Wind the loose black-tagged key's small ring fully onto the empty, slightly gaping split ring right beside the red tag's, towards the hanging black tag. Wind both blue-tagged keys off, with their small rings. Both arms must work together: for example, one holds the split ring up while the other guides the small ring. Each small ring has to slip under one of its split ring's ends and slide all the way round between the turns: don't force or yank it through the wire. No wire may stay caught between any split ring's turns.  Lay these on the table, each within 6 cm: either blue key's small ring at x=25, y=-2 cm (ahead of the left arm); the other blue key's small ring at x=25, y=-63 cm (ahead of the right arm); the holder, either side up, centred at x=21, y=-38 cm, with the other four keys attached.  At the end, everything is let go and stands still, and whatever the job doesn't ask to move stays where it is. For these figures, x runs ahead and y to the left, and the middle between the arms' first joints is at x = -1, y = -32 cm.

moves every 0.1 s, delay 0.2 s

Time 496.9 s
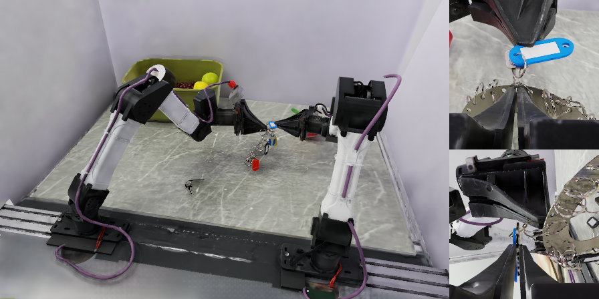C538 R537632462411509545503599485004 L531636461599493486486497401003

R506503504 L497502503
R505503504 L497502503
R505503503 L497502503
R504503503 L497502503
R504503503 L497502503
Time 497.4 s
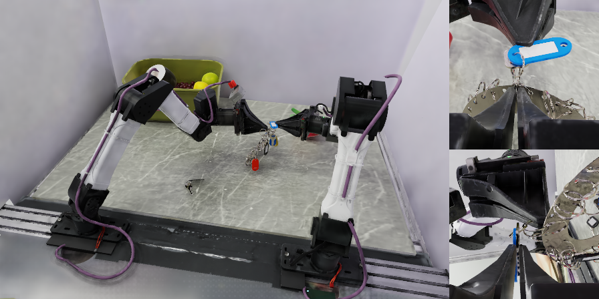C538 R538632462411509545502599485004 L531636461599493486486497401003

R504503503 L497502503
R503503503 L497502503
R504503503 L497502503
R503503503 L497502503
R503503502 L497502503
R503503502 L497502503
R503503502 L497502503
R503503502 L497502503
R503503503495502502497 L497502503
R503503503490503505497 L497502503
R503503503486503507497 L497502503
R503503503483504508497 L497502503
R504503503483504508497 L497502503
R504503503483504508497 L497502503
R505503502483504508497 L497502502
R505503502482504509497 L497502502
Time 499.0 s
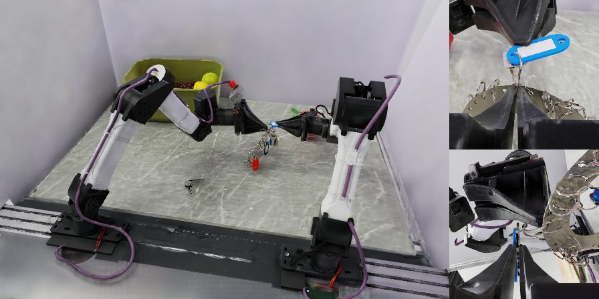C538 R538632462411509545495595470004 L531636461599493487486497401003

R505503502486504507497 L497502502
R505503501490504505497 L497503502
R505503501494504503497 L497503501
R504503501495503502497 L496503501
R504504500496503501497 L496504500
